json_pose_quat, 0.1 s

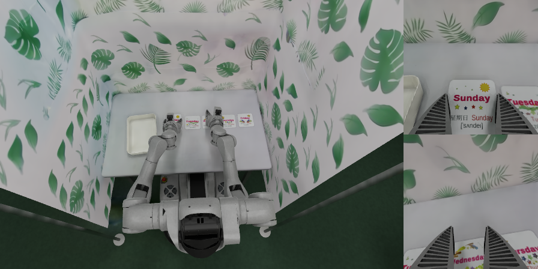R 682 -114 77, 81 0 -58, -10 -98 -14, 60. L 652 136 46, 74 0 -67, 0 -100 0, 88. Camera -145 5 1351, 47 -3 -88, -5 -100 1
{"right": {"position": [0.682, -0.114, 0.077], "rotation": [0.042, -0.886, 0.077, -0.455], "gripper": 0.060}, "left": {"position": [0.652, 0.136, 0.046], "rotation": [0.002, -0.914, 0.001, -0.406], "gripper": 0.088}}

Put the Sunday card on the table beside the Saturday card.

{"left": {"position": [0.655, 0.136, 0.029], "rotation": [0.002, -0.921, 0.000, -0.390], "gripper": 0.085}}
